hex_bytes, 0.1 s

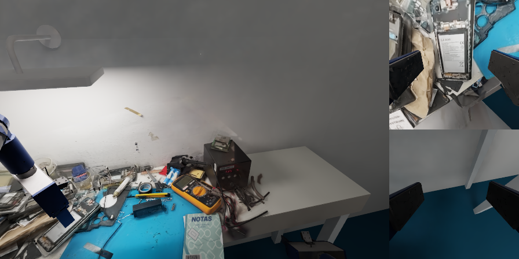R 403 748 458, 2 66 75, 100 -3 -1, 86. L -385 445 354, -4 98 18, 83 14 -54, 86. Base. Head 0 28. Camera 536, 0 46 89, 100 1 0

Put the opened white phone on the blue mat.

8008008008008008000008008008008008008000008208107F3800800
